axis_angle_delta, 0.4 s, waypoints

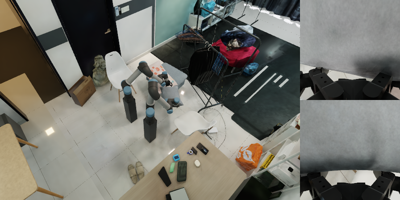R 392 -331 620, 15 20 -97, 80 -60 0, 85. L 642 10 554, -7 -51 -85, -85 48 -22, 85. Camera -817 -1176 2728, 39 45 -80, 75 -66 0

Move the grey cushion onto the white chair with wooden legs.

right position: -0.3 -1.9 -0.1; rotation: 0.14 -0.85 -0.51 0.2
left position: 0.0 -2.7 -0.1; rotation: 0.07 -0.08 0.99 1.2; gripper: 8.5
